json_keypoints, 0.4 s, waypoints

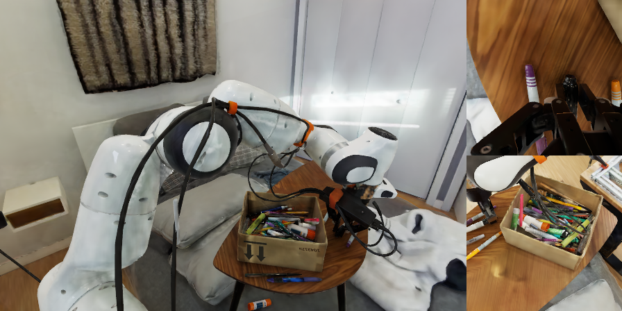R 593 -268 20, 2 14 -99, 23 96 14, 16. Camera -60 -333 586, 73 52 -45, 57 -82 -3
{"arm": {"points": [591.1, -284.3, 139.3, 588.8, -285.4, 18.0, 597.2, -250.7, 22.9]}}

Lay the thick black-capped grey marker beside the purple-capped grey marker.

{"arm": {"points": [597.0, -281.2, 137.7, 598.4, -272.0, 17.6, 602.7, -252.7, 20.8]}}
